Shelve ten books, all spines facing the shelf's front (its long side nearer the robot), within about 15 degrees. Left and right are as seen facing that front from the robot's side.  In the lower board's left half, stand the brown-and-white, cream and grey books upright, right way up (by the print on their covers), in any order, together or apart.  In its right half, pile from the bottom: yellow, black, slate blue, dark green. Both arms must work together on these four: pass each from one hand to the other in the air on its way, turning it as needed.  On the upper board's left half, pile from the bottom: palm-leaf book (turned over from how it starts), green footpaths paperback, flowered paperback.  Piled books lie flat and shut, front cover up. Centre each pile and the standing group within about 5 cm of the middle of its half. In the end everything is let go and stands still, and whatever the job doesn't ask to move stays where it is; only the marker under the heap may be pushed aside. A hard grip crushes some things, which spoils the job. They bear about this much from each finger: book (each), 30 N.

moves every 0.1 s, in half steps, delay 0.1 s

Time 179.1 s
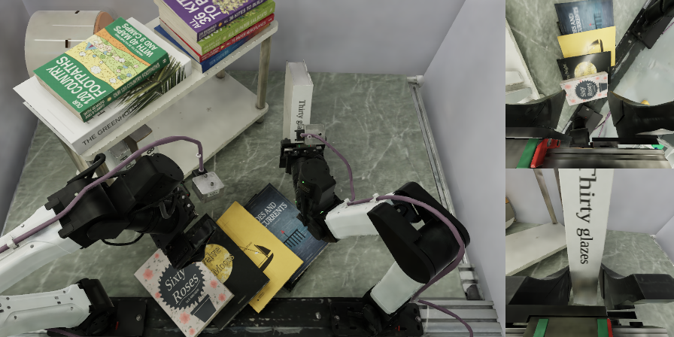C560 R533704389492502600600496508042 L478688320559577523554483418084

R435486419519460514490 L526460493492488464500
R436486425519460512490 L525458494492490464500
R430486423515454510490 L525458494493488462500
R428484422516452508490 L525458494493488462500
R434490428514454504490 L524460496493490465500
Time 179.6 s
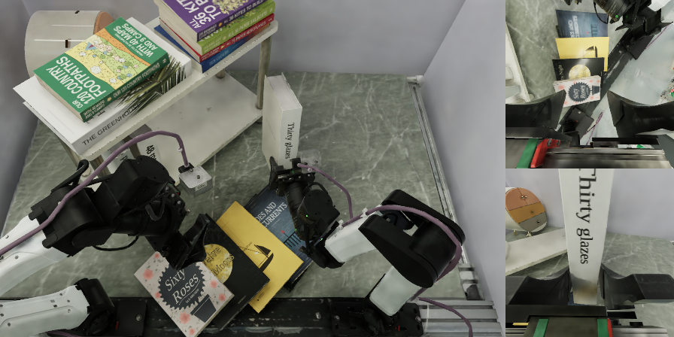C560 R523703376475492597597502525042 L478685318566571525559472424084

R430486423513450501490 L525454497493490462500
R428480420515448502490 L524454499493488462500
R435478426514452504490 L523458498493490465500
R433474425516450505490 L522454495494490464500
R437478428516452505490 L523454498494492464500
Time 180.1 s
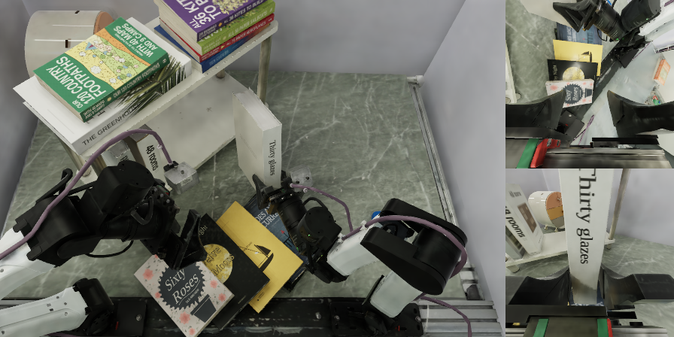C560 R512701365454488588589502546042 L478682316572564528561461431084

R440484430514452504490 L522456499495492466500
R453486440514460504490 L521460501496496472500
R458488450514464504490 L521462501498498473500
R461488457513468506490 L519464500500498474500
R460488458513470506490 L516466501501498475500
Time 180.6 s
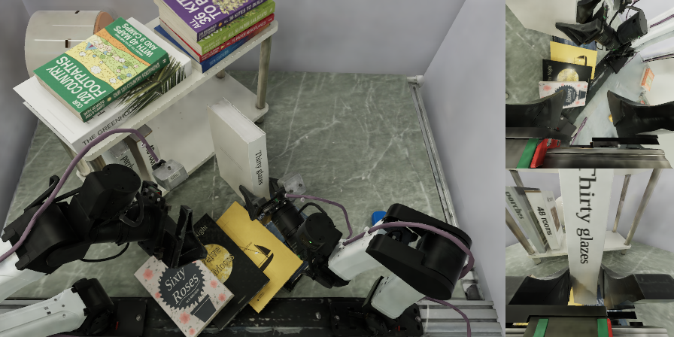C560 R504699357439486578579500561042 L478679316576558531562452438084

R461486461513472506490 L516464501502500478500
R463486465512474507490 L518464502504500479500
R464484471512476507490 L518466502504502479500
R465484473512476507490 L517466503504502479500
R466482474512478507490 L517470503504502482500
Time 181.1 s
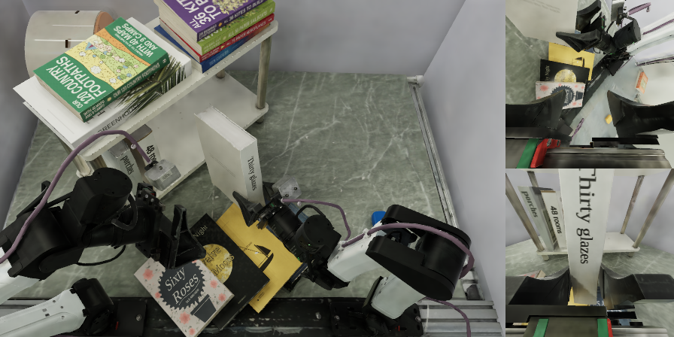C560 R501699354434485573574499567042 L478678315578554532561448440084

R466484479511480509490 L517470503504502482500
R468486483511482509490 L516470501506504483500
R472488485509484508490 L515470502505504484500
R476492485510484506490 L517470503505504484500
R476494485508486505490 L517470503505504484500
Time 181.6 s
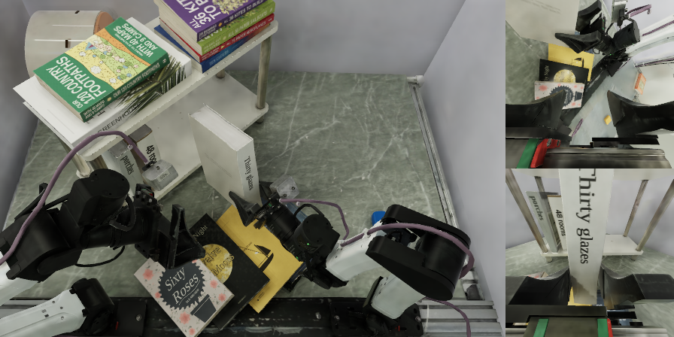C560 R499697353432484572573500569042 L478677315578553533561447441084

R477496483508486505490 L517472503505504484500
R479494485508486505490 L515474502506504487500
R482492484510486506490 L512478503506504490500
R489484488511490509490 L508488503504502493500
R494476491510494511490 L504492500
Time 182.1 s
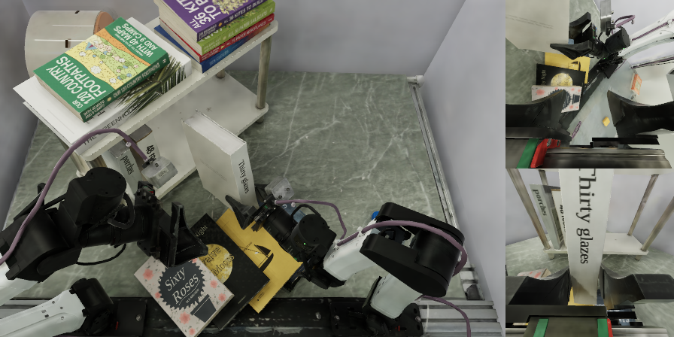C560 R497700352429486569569498572042 L480674315582548532557445439084

R499476497509498513490
R502476501509500513490
R503476502509502513490 L498504499
R503476502509502513490 L498504499
R503474502509502513490 L498504499
R502474501509502513490 L498504499
R502474501509502513490 L497504501
R503474502509502513490 L497504501
R503474502509502513490 L497504501
R502474501510502514490 L498504499
R501474498510500514490 L497504501
R491466511509500513490 L497504501
R482458524512502515490 L497504501
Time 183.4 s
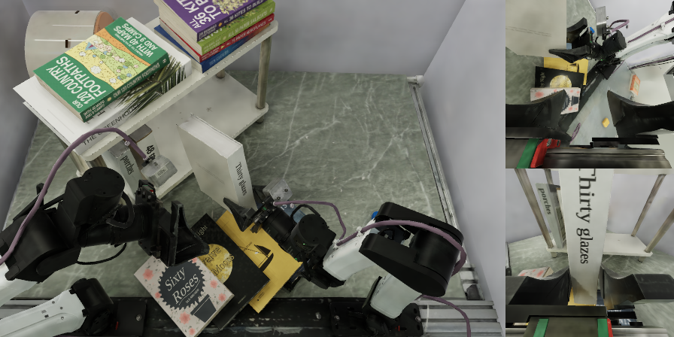C560 R496700351427486566567498574042 L480673315583546532555444438084

R473454535511502516490
R473456540511502516490
R469466546510502514490
R463474548510500511490
R451480552508498510490
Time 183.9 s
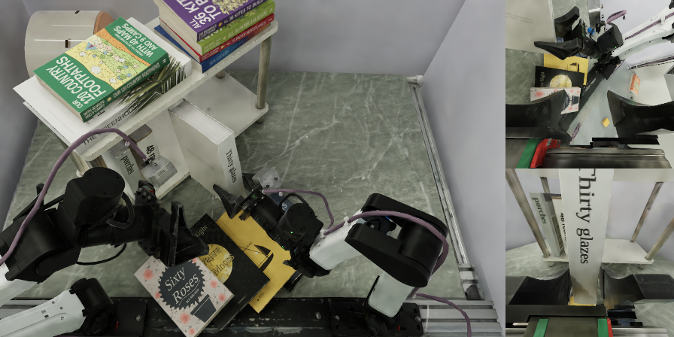C560 R489697358429482568569498572042 L480674315582546532556444438084

R446482553506498509490
R442480556506498509490
R438486558504498505490
R437496560
R438508562
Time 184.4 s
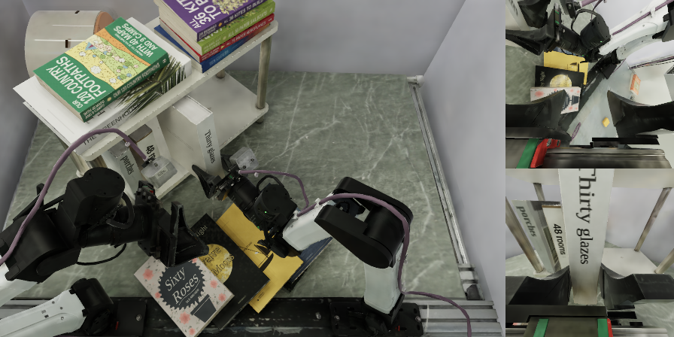C560 R476695371430476568570498572042 L480674315582547532556444438084

R432504564
R428502563498496496490
R446502544496494495490
R447502547495496492490
R445500551495496492490
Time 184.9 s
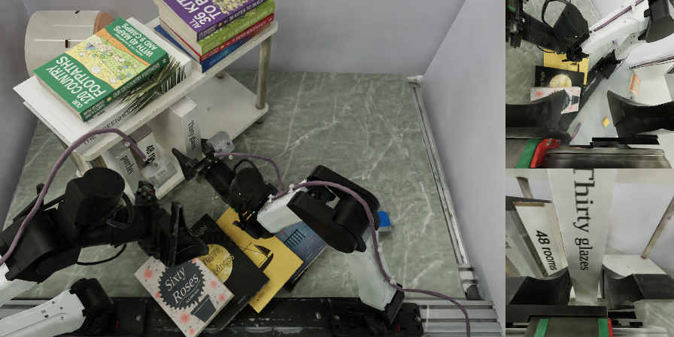C560 R465696381431474567570499571042 L480674315582547532556444438084

R439498556496496495490
R445494555498498496490
R462500535
R470506521496498495490
R485512509496496495490
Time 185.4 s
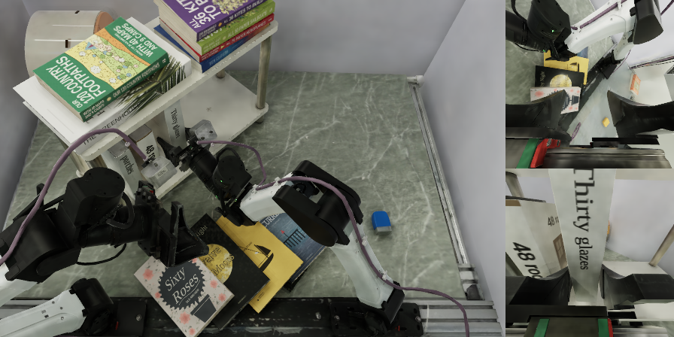C560 R456696388431472567570499571042 L480674315582547532556444438084

R491516504496496495490
R496522500495496492490
R499526497495498492490
R500534496492496490490
R503542492491496487490
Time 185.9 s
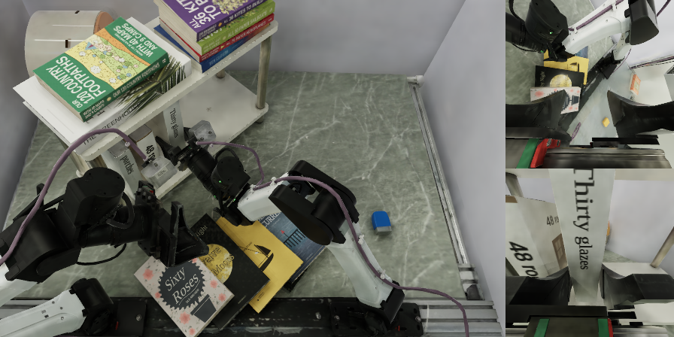C560 R456697388432470567570500571042 L480674315582547532556444438084

R501542494491496487517
R501542494491496487517
R498546496488498485514
R493570500482498477500
R492582502478498472500
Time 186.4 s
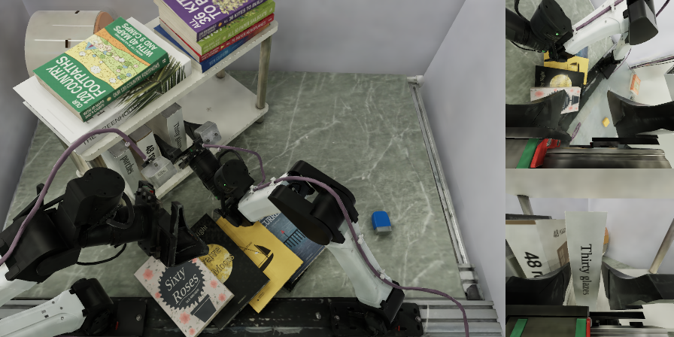C560 R457690387435460564570501572058 L480674315582547532556444438084

R491588504477498469500
R490590505477498469500
R490586505477498469500
R488576504479498473500
R498562496482498477500
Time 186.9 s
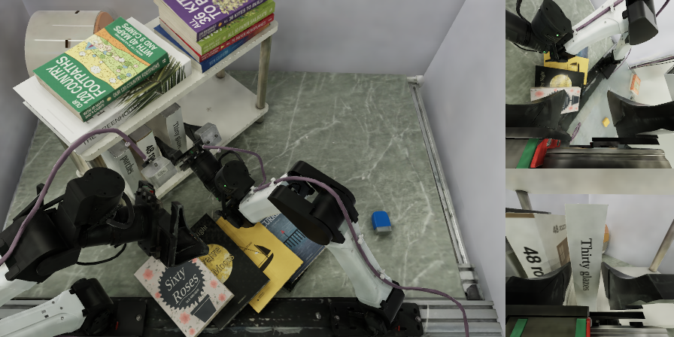C560 R457694387433464565570500572058 L480674315582547532556445438084

R510544487487500483500
R523532479490500486500
R528508475494500491500
R526482476
R517466485
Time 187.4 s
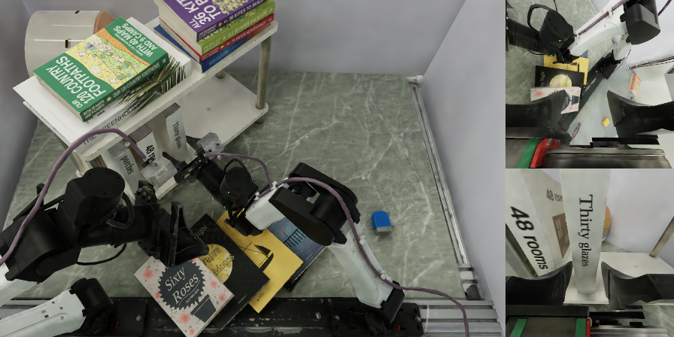C560 R461704384430475567569499572058 L480674315582547532556445438084

R513470487
R510482487
R512492484498500496500
R511492486
R513486487
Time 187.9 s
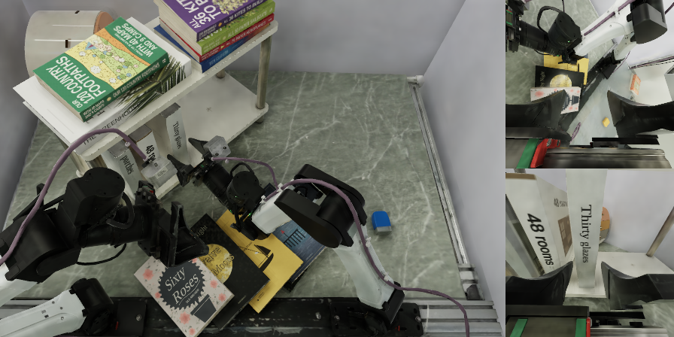C560 R464702381430474566569499572058 L480674315582547532556445438084

R512484489497502498500
R508486491
R503488495
R501490498
R502494501
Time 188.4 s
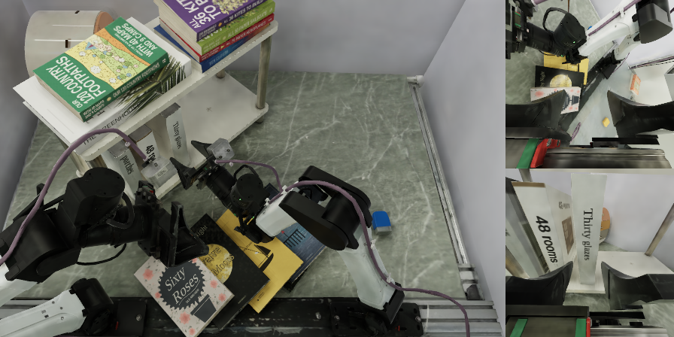C560 R466701378429474566569499573058 L480674315582547532556445438084

R503496502
R501494503
R501496503
hold
R500508504
R500510504
